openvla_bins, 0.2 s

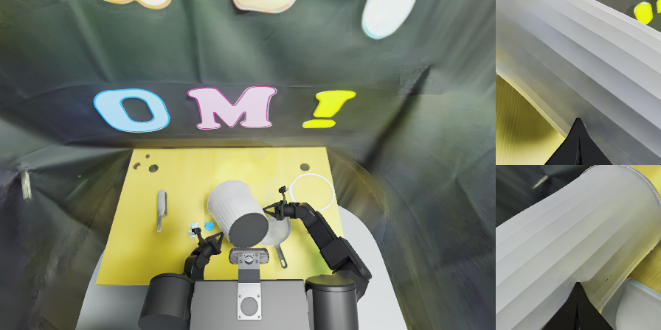R 77 200 1251, -93 5 36, 35 -10 93, 0. L -113 298 1206, 53 -48 69, 67 -27 -70, 0. Camera 1347, -2 -56 -83

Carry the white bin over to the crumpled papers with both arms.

122 146 116 126 127 127 0 121 147 116 127 126 128 0
